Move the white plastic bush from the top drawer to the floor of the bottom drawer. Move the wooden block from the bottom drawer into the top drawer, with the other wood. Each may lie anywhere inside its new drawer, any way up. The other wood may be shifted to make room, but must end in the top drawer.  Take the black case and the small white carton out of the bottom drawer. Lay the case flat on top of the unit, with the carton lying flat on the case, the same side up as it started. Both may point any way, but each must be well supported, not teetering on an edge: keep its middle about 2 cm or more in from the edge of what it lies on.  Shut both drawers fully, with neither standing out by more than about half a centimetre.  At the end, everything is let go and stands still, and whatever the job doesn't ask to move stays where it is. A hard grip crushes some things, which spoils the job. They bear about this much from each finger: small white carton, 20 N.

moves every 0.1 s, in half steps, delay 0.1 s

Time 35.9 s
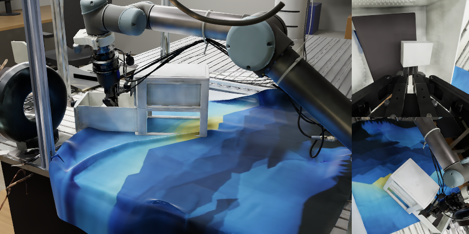C522 R448627583508595529487530406008

R497494501
hold
hold
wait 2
R501488498496508500500
R501472496490514503500
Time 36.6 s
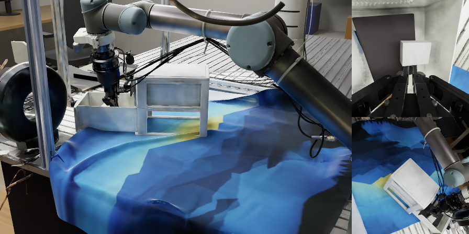C522 R448625584508595529486530406008

R497464497486524508540
R495468496485530511540
R488482498488534515540
R488492498491532514540
R490500498495522509539
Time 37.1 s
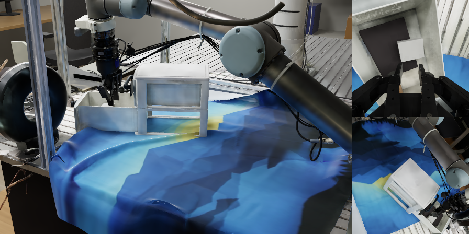C522 R446619583505598518463519409045

R489496500495520509527
R489502500496518509515
R489500500496522511500
R494498500497514507500
R492494499497514507500
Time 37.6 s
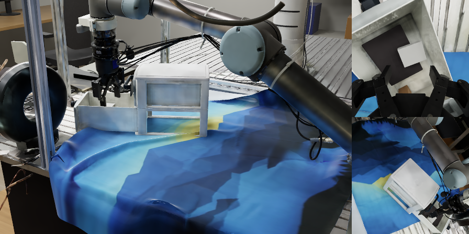C522 R444619583500599515448513416073

R492496499497514507500
R492496499497516507500
R494494500497514507500
R494496500498512506500
R494494500498512506500
